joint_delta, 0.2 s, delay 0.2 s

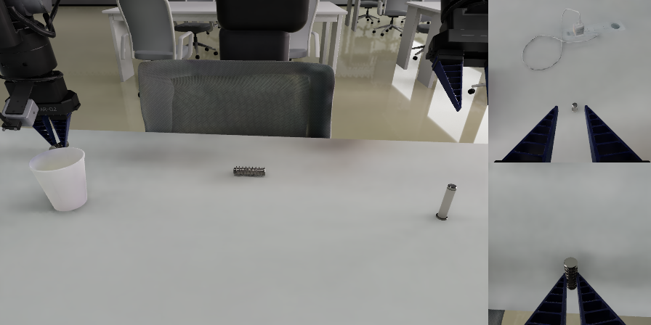R joints -23 -60 26 -87 -62 85 -80, 284 -406 28, -8 -1 -100, 13 -99 0, 16. L joints 5 66 -11 -126 27 41 52, 420 301 172, 77 -16 -62, -21 -98 0, 39. Camera 884 7 334, -87 -5 -49, -5 100 0

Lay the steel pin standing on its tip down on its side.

R338598575755507594419484 L500500500500500500500501
